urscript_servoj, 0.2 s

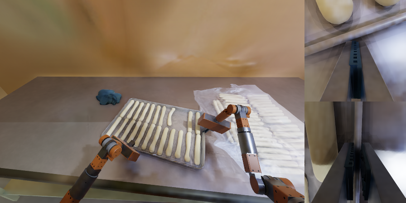R joints 135 -78 -90 -70 17 99 18, 594 -352 45, 29 12 -95, -31 -93 -21, 6. L joints -97 -98 131 -112 3 97 -3, 450 122 26, 33 -27 -90, -61 -79 1, 0. Torso joints 256. Base. Camera 57 0 730, 78 1 -63, 0 -100 0
servoj([2.3553, -1.3604, -1.5637, -1.2202, 0.3007, 1.7226, 0.3057]) # right
rq_move(238) # right
servoj([-1.6906, -1.7070, 2.2903, -1.9470, 0.0440, 1.6860, -0.0562]) # left
rq_move(255) # left
set_torso([0.256])
set_base([0.000, 0.000, 0.0000])

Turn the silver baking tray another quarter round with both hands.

servoj([2.3367, -1.3692, -1.5610, -1.2644, 0.2826, 1.7524, 0.3541]) # right
rq_move(255) # right
servoj([-1.7046, -1.7034, 2.2669, -1.9325, 0.0373, 1.6809, -0.0604]) # left
set_base([0.000, 0.000, -0.0002])
